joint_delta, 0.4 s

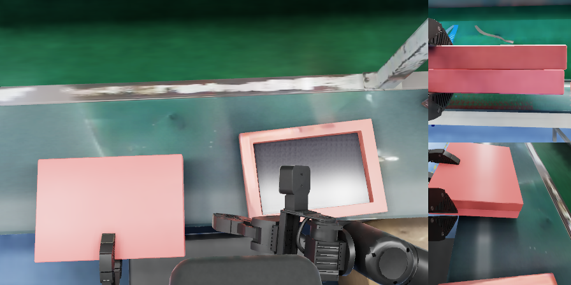R joints 10 -53 36 -155 -113 18 -58, 176 9 125, 19 65 -74, 5 -75 -65, 4. L joints 75 5 3 -120 -86 1 48, 151 236 61, 100 -1 0, 0 0 -100, 50. Camera 161 19 1034, 19 -1 -98, -4 -100 0

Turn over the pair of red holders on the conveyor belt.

R500500500500500500500501 L444550452574525553521519
